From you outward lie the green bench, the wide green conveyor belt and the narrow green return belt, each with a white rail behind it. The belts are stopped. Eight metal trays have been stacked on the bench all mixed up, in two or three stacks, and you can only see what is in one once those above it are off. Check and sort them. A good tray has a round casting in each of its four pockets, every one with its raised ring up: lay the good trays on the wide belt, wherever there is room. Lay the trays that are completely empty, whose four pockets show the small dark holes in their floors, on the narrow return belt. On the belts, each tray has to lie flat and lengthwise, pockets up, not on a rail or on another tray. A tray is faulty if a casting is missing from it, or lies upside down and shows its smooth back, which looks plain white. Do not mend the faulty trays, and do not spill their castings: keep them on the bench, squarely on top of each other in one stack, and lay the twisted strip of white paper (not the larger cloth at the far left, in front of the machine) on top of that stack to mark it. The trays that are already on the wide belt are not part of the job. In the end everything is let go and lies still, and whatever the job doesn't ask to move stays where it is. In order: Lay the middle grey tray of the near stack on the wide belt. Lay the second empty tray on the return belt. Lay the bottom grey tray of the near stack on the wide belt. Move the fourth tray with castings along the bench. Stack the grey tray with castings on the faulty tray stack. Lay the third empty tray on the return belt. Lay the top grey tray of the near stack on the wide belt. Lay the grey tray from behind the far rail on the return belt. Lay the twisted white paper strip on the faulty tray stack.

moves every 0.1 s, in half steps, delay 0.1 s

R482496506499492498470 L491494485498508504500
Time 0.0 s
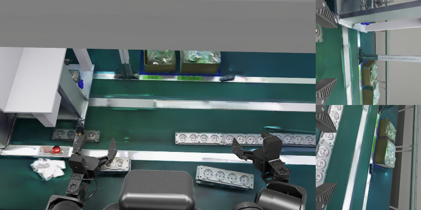C563 R588751348480556580597500524108e579741223 L445759350516528595599499484108e423729203

R468492512497484495470 L482488466495514508500
R438484520492468491474 L462480439490526515500e413414468
R414478528491458489487 L453474416485536518500e402382460
R401472528492452486500 L442472414484540524500
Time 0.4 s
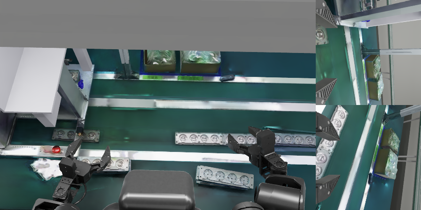C563 R578750351470561574592498539080e589740230 L442756341528534590595502469108e414719199

R393476524492452486500 L440474417484540524500
R388476519491452485500 L437476428485540525500
R383476514491450485500e568450634 L438480434485540525500
R388476508494454485500e546450629 L436484443485540525500
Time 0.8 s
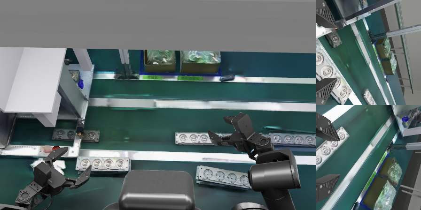C563 R555746354453569555572494569078e605734252 L431750324548549573580511440108e401699195

R400480503495460487500 L436486450484540524500
R423486499495470491500 L438488458485540523500
R451488499499482494500 L438488462485540523500
R452492493497484495500 L438492467484540524500
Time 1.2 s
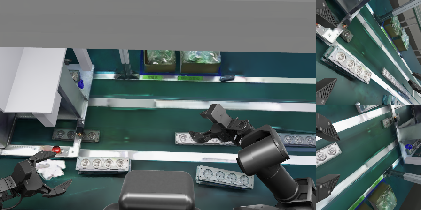C563 R537743354446575539552493585078e610725274 L420747313558565549555513418108e392689200

R444494491496482493500 L440492473485540523500
R428490489497478490500 L442494476484542521500
R415488483497474490500 L441496479484542521500
R399490471495472491500 L445496486486538520500
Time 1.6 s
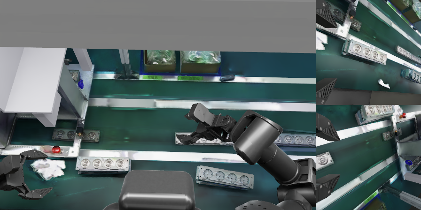C563 R522742350445579527538495592078e610717288 L409746306559578521524508403108e382684211

R386492460495470491500 L447498489486536520500
R383494448495472491500 L459500494489528516500
R384498441498474492500 L470500497493520511500
R388502436497478495500 L485500497496510505500
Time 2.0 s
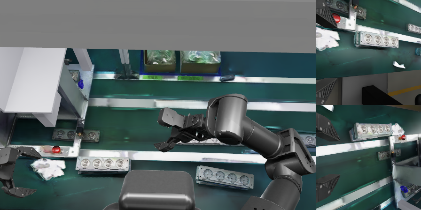C563 R499742340445583513519497598078e599707307 L400746304551586501500501400108e375682222

R393506429497482495500e412476559 L496500500
R396508427497484495500e414470551 Le498482501
R399510427497484495500 Le498480501
R423508441497488495500
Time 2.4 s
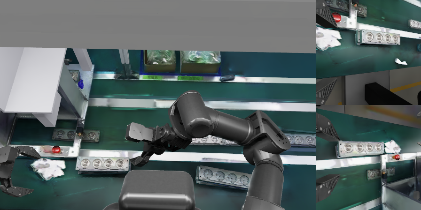C563 R477743326447584505507499600078e583703318 L399746303550587498497500400108e374680224

R445506458498490497500e457462525
R474502483e486470515
R496502498
hold
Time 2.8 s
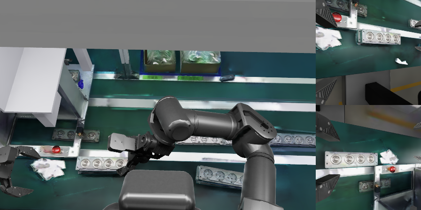C563 R468744318448585501501500600078e574698322 L399746303550587498497499400108e374680224

hold
hold
hold
hold
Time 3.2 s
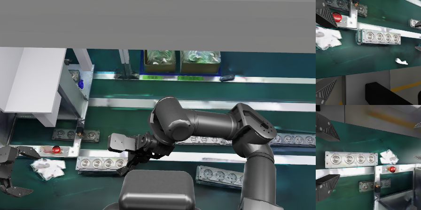C563 R468744318448585501501500600078e574697323 L399746303550587498497499400108e374679224

R495504499e497494502
R478512494498502501500e492482507
R460522491497502502500e487468513
R452536493497500502500e483454515
R453546500e481446516
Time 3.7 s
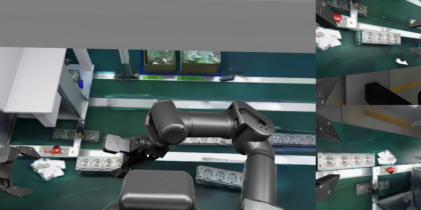C563 R462747317446584500503502600078e572694324 L399746303550587498497499400108e374679224

R462552511503498501500e483444515
R474548515504498502500e487448510
R488540519505498501500e492458507
R496526514e495472503
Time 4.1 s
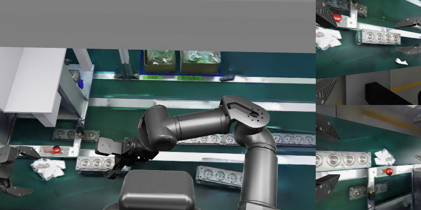C563 R454756319444583500502501600078e569684326 L399746303550587498497499400108e374679224

R500512507e497488502
hold
hold
hold
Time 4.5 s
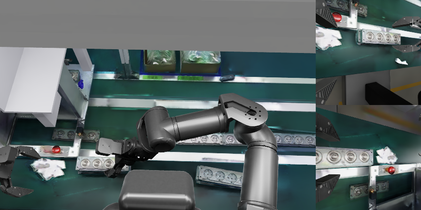C563 R454759320444583501501500600078e568682327 L399746303550587498497499400108e374679224

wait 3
R486516499
R473534497499498503500
R473544493
R478544494
R486524496499500498462
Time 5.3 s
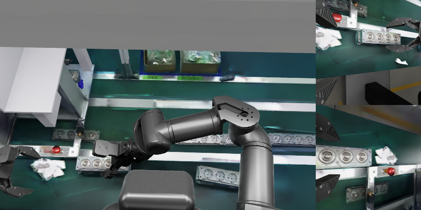C563 R449764321443582501500499600078e565685327 L399746303550587498497499400108e374679224

R497510495499500498462
R502502499500500500470
R503500501500500500487
R502500499500500500487
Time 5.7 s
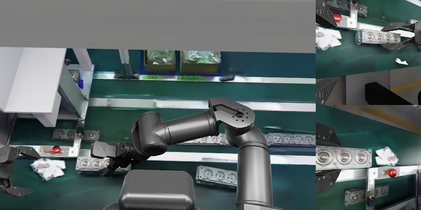C563 R448766320444583500500500600054e563686327 L399746303550587498497499400108e374679224

R503502501500500500487
R501482502
R500460500
R495444503
R491436508
R494460506e503490501
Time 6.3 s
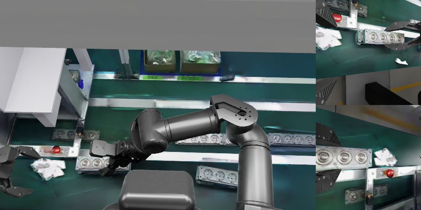C563 R449761319445583499500501600054e563683327 L399746303550587498497499400108e374679224

R494480506e502502499
R494492501
R494492501
R494490501
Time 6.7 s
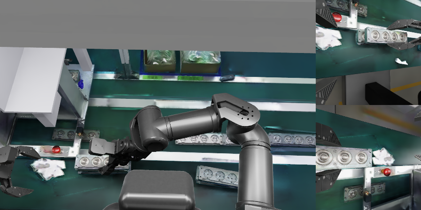C563 R449758320445583500500500600054e563682327 L399746303550587498497499400108e374679224

R494490501
R495494503
R497496502
R498496501
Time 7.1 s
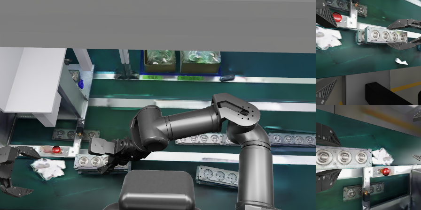C563 R448757320444583500500500600054e563682327 L399746303550587498497499400108e374679224

hold
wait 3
R512504516
R526510531
R552522564
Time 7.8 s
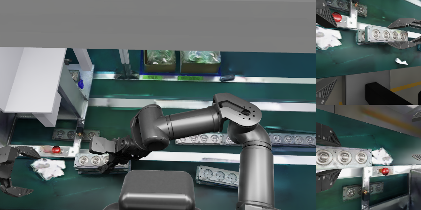C563 R449757322443582500499500600054e566682327 L399746303550587498497499400108e374679224

R569530582
R582534600
R583536602499504498490
R578554596
